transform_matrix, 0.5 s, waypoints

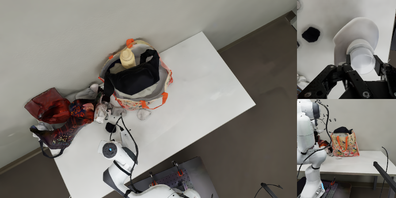R 436 211 298, 1 1 -100, -100 -9 -1, 46. Camera 347 59 1599, 24 -10 -97, -39 -92 0
matrix: 0.089 -0.996 0.011 0.436 -0.996 -0.089 0.011 0.211 -0.010 -0.012 -1.000 0.298; gripper: 0.046

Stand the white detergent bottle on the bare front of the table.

matrix: 0.083 -0.997 0.001 0.436 -0.997 -0.083 0.001 0.209 -0.001 -0.001 -1.000 0.293; gripper: 0.082
